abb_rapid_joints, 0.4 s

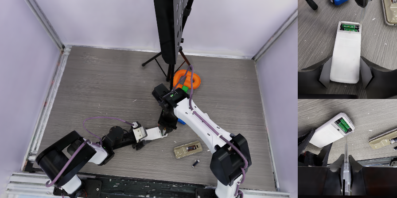R joints 38 116 98 -74 -2 54, 260 -55 93, -6 1 -100, -28 -96 0, 10. L joints -38 105 20 65 26 10, 249 20 20, 39 -87 -31, -91 -41 -1, 56. Camera 61 6 892, 40 2 -92, 7 -100 1
T_ROB_R: MoveAbsJ [37.9,116.0,97.8,-73.9,-2.5,54.0], vmax, fine, tool0;
T_ROB_R: g_MoveTo 10.0;
T_ROB_L: MoveAbsJ [-38.0,105.5,19.8,65.1,26.0,10.3], vmax, fine, tool0;
T_ROB_L: g_MoveTo 55.9;

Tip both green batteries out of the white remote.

T_ROB_R: MoveAbsJ [37.2,116.4,97.1,-73.3,-2.6,53.4], vmax, fine, tool0;
T_ROB_R: g_MoveTo 0.0;
T_ROB_L: MoveAbsJ [-38.0,104.8,19.9,63.1,26.1,10.1], vmax, fine, tool0;
T_ROB_L: g_MoveTo 15.8;
